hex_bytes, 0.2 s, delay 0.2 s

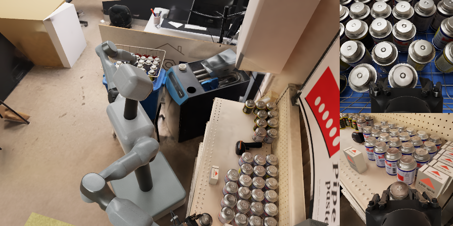R 171 1176 249, 67 62 41, 52 0 -86, 44. L -314 1483 1562, 1 94 34, 99 5 -16, 78. Camera 1267, 0 80 60, 100 0 0

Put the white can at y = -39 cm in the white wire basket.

8FC73C7298418017D6FFF8AF7FE6888008098061F0
